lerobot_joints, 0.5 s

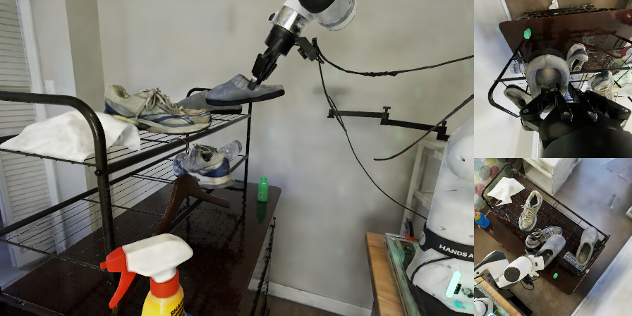R joints -19 -25 6 -128 15 131 -19, 534 -95 434, 47 5 -88, 1 100 6, 23. Camera 293 682 443, 33 -90 -28, -93 -35 5
{"j1.pos": -19.4, "j2.pos": -24.5, "j3.pos": 5.6, "j4.pos": -128.4, "j5.pos": 14.6, "j6.pos": 131.5, "j7.pos": -18.7, "grip.pos": 27}

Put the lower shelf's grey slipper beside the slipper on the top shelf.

{"j1.pos": -18.0, "j2.pos": -10.6, "j3.pos": 6.4, "j4.pos": -119.2, "j5.pos": 16.1, "j6.pos": 141.2, "j7.pos": -19.8, "grip.pos": 0}
